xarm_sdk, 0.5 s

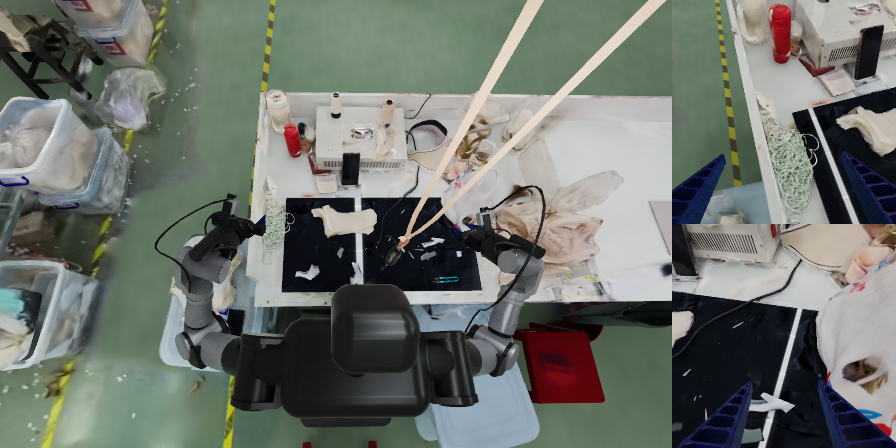R 429 -431 162, 71 28 -65, 27 -96 -12, 58. L 439 323 280, 78 -21 -59, -25 -97 1, 103. Camera 65 49 1215, 34 -2 -94, -1 -100 1
right.set_servo_cartesian([429.0, -431.2, 162.3, -169.6, -48.8, 8.0])
right.set_gripper_position(480)
left.set_servo_cartesian([439.5, 322.5, 280.0, 178.7, -53.6, -13.6])
left.set_gripper_position(850)

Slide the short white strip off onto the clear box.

right.set_servo_cartesian([417.5, -441.8, 139.4, -157.3, -35.1, -12.9])
right.set_gripper_position(371)
